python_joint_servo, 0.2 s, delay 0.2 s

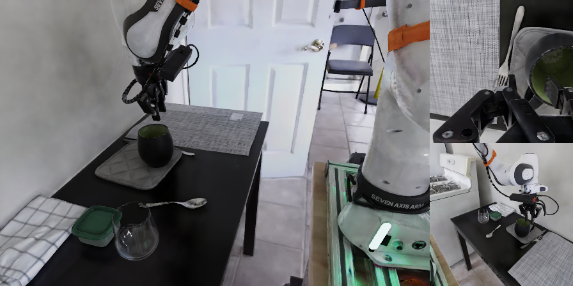R joints 0 17 -12 -120 -13 139 -4, 575 -158 155, 1 -20 -98, -3 98 -20, 40. Camera 182 508 511, 27 -81 -52, -95 -31 -2
arm.servo_j([-0.007, 0.296, -0.211, -2.093, -0.222, 2.430, -0.075])
arm.gripper.move(0.040)

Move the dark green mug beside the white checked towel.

arm.servo_j([-0.001, 0.322, -0.213, -2.091, -0.229, 2.443, -0.054])
arm.gripper.move(0.041)
